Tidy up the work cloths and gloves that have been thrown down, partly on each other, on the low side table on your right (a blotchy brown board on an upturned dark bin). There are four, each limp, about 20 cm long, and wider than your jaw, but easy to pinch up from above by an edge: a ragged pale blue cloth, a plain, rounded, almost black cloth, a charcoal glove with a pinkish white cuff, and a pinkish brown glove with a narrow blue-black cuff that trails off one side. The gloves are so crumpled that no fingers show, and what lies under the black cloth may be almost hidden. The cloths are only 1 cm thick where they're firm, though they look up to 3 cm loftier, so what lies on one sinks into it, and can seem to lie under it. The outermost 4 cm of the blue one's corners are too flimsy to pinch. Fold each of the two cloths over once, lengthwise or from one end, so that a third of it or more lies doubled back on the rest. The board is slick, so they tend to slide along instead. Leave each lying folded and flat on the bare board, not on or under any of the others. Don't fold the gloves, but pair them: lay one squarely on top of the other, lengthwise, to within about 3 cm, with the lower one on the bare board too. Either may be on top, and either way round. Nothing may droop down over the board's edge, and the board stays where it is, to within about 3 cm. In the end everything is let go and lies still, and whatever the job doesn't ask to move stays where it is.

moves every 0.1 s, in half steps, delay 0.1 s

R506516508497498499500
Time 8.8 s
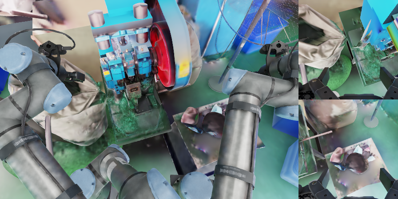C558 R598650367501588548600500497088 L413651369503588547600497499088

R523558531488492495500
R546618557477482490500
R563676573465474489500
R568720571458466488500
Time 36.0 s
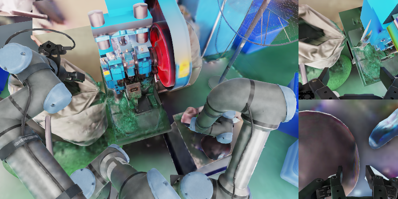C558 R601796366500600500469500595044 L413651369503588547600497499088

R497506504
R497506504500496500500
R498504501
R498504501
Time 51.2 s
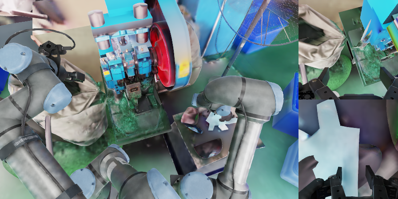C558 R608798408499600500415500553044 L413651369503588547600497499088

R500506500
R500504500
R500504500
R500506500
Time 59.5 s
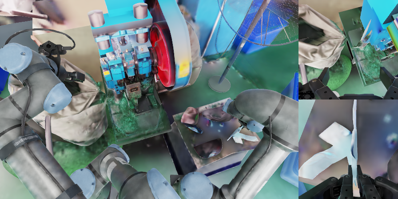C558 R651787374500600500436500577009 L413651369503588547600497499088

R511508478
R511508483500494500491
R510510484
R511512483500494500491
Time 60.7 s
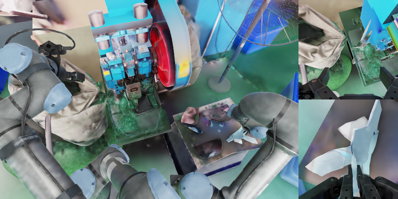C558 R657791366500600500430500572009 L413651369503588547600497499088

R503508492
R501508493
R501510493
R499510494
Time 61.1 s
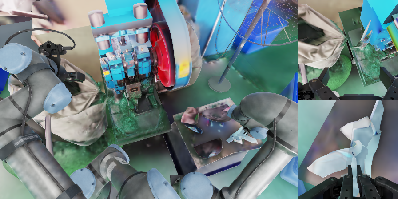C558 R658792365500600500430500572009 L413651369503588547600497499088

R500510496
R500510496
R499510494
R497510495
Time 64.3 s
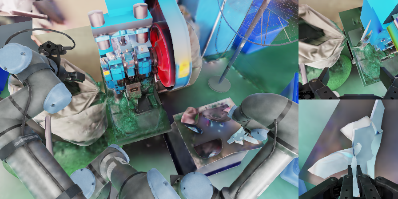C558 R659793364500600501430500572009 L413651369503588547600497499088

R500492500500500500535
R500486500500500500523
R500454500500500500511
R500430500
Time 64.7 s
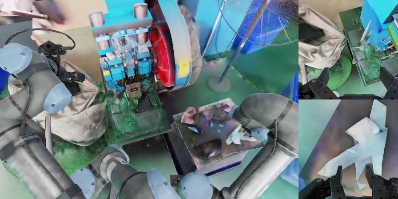C558 R659791364500600500430500572044 L413651369503588547600497499088

R501444502
R500478500
hold
hold
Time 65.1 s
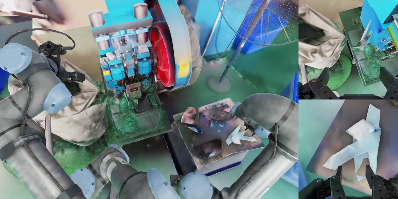C558 R659783364500600501430500572044 L413651369503588547600497499088

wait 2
R499500503
R492502506500504500500
R481506515500508500500
R468508521500512500500
R457512527500514500500
R449514531500518500500
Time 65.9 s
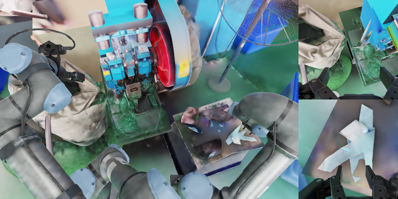C558 R655783367500600501435500576044 L413651369503588547600497499088

R441516535500522500500
R433516537500526500500
R425518537500528500500
R416518539501530502500
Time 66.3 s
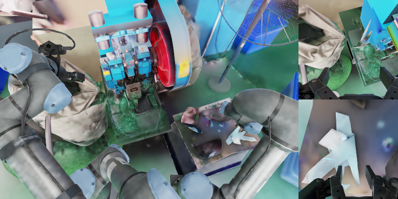C558 R642786374501600501448500586044 L413651369503588547600497499088

R411520537501532502500
R407520537499534503500
R402520533498536501500
R400520529498538501500
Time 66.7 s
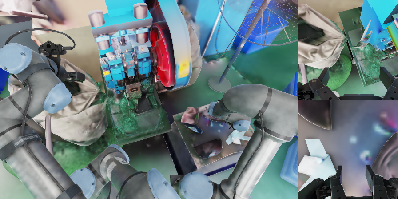C558 R626790381500600501468499595044 L413651369503588547600497499088

R398520526500538500500
R398520521500538500500
R398518517500538500500
R400516511500538500500
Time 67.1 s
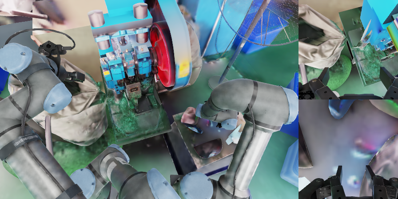C558 R607793385500600501493499600044 L413651369503588547600497499088

R403516508500536500500
R404514502500536500500
R408514500498536501500
R412512496498534501500
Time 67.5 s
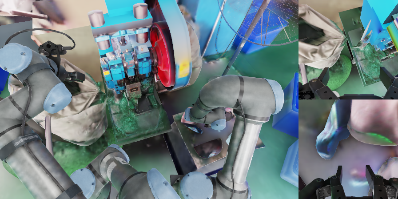C558 R589796386500600501517499599044 L413651369503588547600497499088

R420512494498532501500
R426510491500530500500
R432508490500528500500
R438506489500524500500
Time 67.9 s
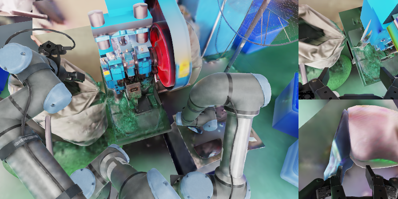C558 R577797385500600500534500594044 L413651369503588547600497499088

R447506489500522500500
R457506491500518500500
R466504491500514500500
R476504492500510500500
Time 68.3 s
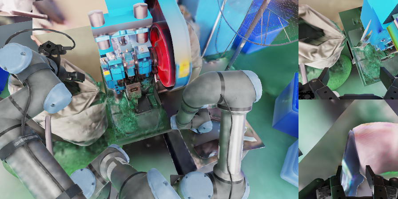C558 R568798383500600500546500589044 L413651369503588547600497499088

R484502495500506500500
R493502499
hold
hold
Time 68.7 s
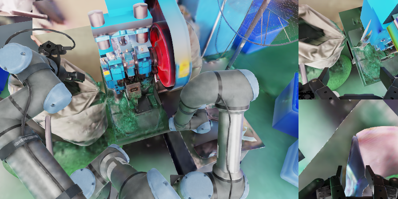C558 R565798382500600501549500587044 L413651369503588547600497499088

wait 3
R498504501
R497506499
R497506499
R499504498498502501500
R499506498
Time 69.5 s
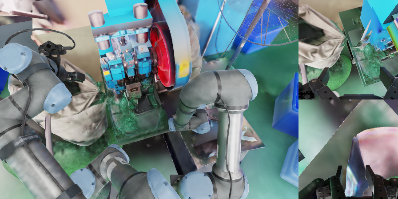C558 R565799382500600500549500587044 L413651369503588547600497499088

R499506498
R500500500
R500500500
R500498500
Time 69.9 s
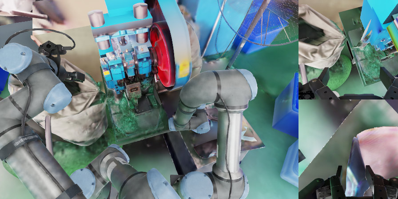C558 R565800382500600500550501587044 L413651369503588547600497499088

hold
R500498500500500500460
R500498500500500500460
R500498500500500500460
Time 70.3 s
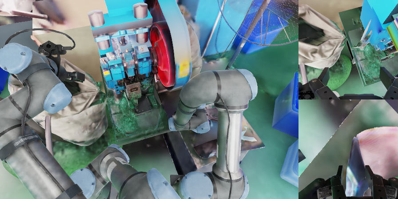C558 R565800382500600500550500587034 L413651369503588547600497499088

R499500498500500500474
R500500500500500500489
R500500500500500500491
R500500500500500500491
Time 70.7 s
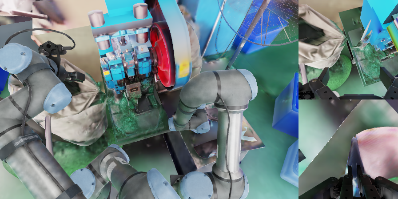C558 R565800382500600499550501587010 L413651369503588547600497499088

R500500500500500500491
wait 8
R505476504
R508452507503500501491
R523418515
R537406519
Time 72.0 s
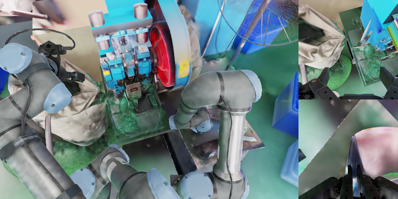C558 R566793383500600500550500587009 L413651369503588547600497499088

R555396523
R563398521
R558416513
R550434506500504500491
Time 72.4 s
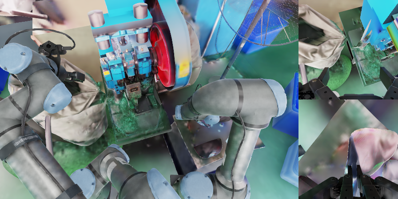C558 R576776386500600500550500587009 L413651369503588547600497499088

R544448502
R545448504500506500491
R551448503500508500491
R559450501500514500491
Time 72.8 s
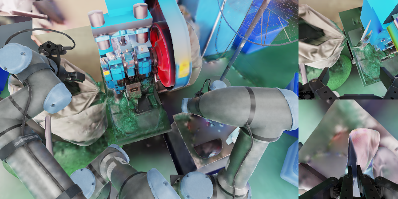C558 R585765387500600500553500585010 L413651369503588547600497499088

R564450501500518500491
R564450501500518500491
R551462503500514500491
R538476500502510499491
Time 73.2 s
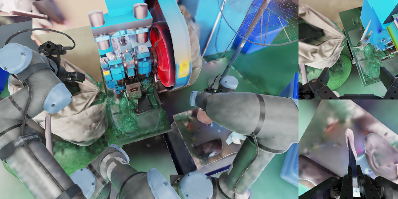C558 R597756387500600500562500579010 L413651369503588547600497499088

R528488501502508499491
R525488501500508500491
R523488501500506500491
R521490501500506500491
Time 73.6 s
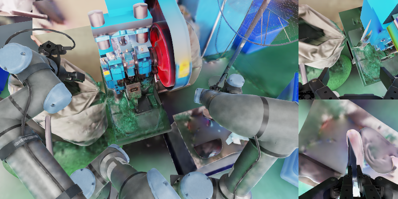C558 R601754387500600501565500576010 L413651369503588547600497499088

R516494501
R514492502500504500491
R513494500500504500491
R515494499
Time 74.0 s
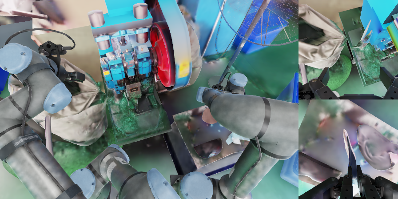C558 R604753387500600501567500574010 L413651369503588547600497499088

R513494500500504500491
R512494501
R510494502500504500491
R510496502
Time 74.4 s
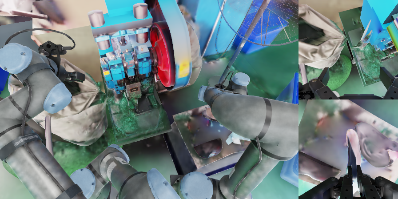C558 R606752387500600501569500573010 L413651369503588547600497499088

R509496500
R509496500500502500491
R509498500
R507496501
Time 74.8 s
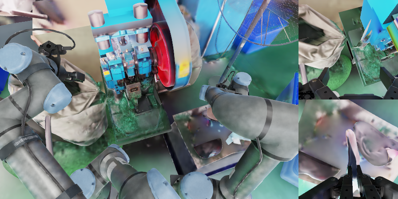C558 R607751387500600501570500572010 L413651369503588547600497499088

R506498499500502500491
R504498500
R505498502
R505496502500502500491
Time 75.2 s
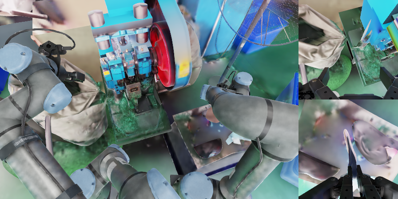C558 R608751387500600501570499571010 L413651369503588547600497499088

R506498499
R506498499
R506498499500502500491
R505498502
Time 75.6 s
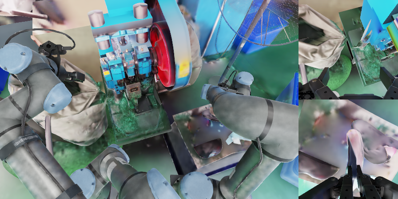C558 R609750387500600501571499570010 L413651369503588547600497499088

R504498500
R505498502
R504500498
hold
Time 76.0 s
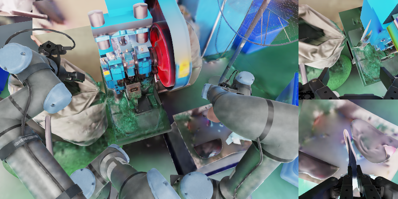C558 R610750388500600501571499570010 L413651369503588547600497499088

hold
hold
R504500500500504500491
R513500504500514500491
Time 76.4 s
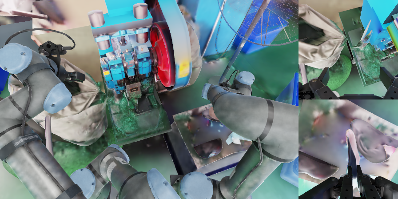C558 R610750387500600501572499570010 L413651369503588547600497499088

R528500510498528501491
R543500514498540501491
R556500516500552500491
R565500516500560500491
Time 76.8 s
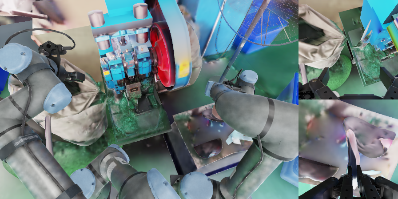C558 R617750390500600500586500551010 L413651369503588547600497499088

R572500517500566500491
R577500514500568500491
R580502510500570500491
R579502509500568500491
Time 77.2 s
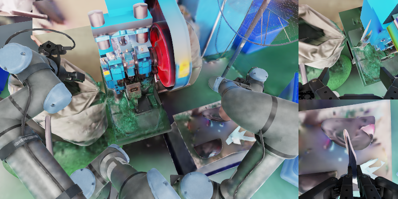C558 R629749392500600501599500516010 L413651369503588547600497499088

R575502506498564501491
R567502503498558501491
R559504501500548500491
R545504499500538500491
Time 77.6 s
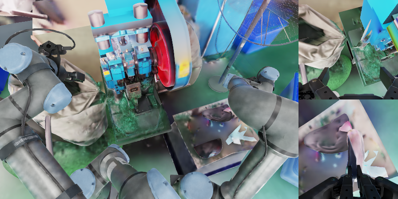C558 R644750393500600500596500472010 L413651369503588547600497499088

R527502500500522500491
R512500501500510500491
hold
hold
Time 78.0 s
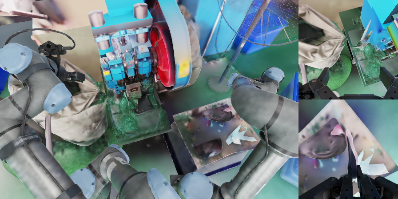C558 R647750393500600500593500463010 L413651369503588547600497499088

hold
hold
hold
hold
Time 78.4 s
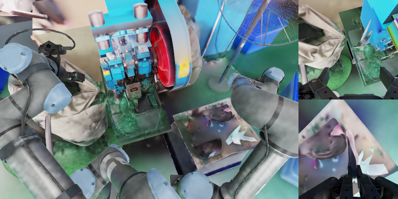C558 R647750393500600500593500463010 L413651369503588547600497499088

hold
hold
hold
hold
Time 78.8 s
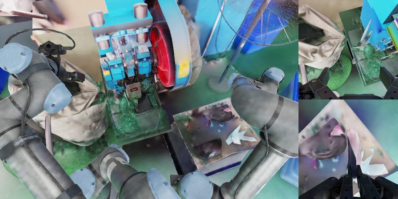C558 R647750393500600500593500463010 L413651369503588547600497499088

hold
hold
hold
hold
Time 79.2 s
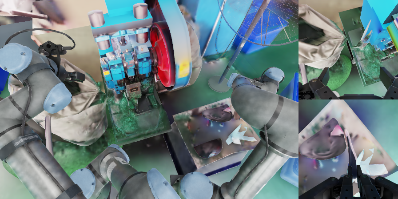C558 R647750393500600500593500463010 L413651369503588547600497499088

hold
hold
hold
hold
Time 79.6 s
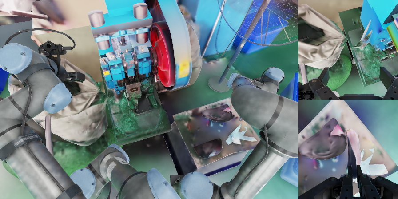C558 R647750393500600500593500463010 L413651369503588547600497499088

hold
hold
hold
hold
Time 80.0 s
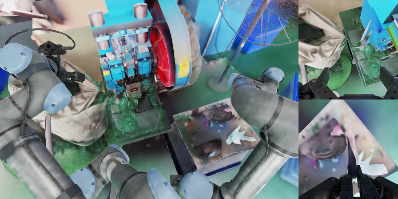C558 R647750393500600500593500463010 L413651369503588547600497499088

hold
hold
hold
hold
